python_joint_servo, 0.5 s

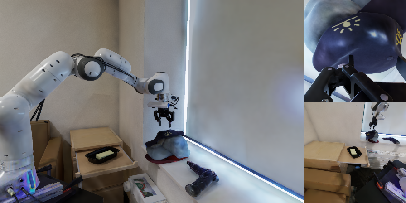R joints -32 45 8 -71 -6 122 -21, 701 -347 217, 11 -5 -99, 8 100 -4, 72. Camera -373 -812 524, 88 46 -13, 47 -88 2
arm.servo_j([-0.558, 0.788, 0.140, -1.239, -0.104, 2.135, -0.375])
arm.gripper.move(0.072)

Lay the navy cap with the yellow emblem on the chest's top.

arm.servo_j([-0.554, 0.886, 0.145, -1.176, -0.120, 2.195, -0.417])
